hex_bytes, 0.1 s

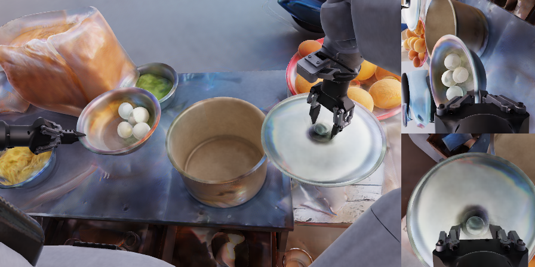R 192 620 463, -3 100 -2, -54 0 84, 55. L -402 609 500, 65 65 40, -56 76 -33, 10. Camera 856, -12 78 61, 99 15 0

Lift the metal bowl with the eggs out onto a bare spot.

86787380A8018027A1D747D189883A8027FB7EFFFF
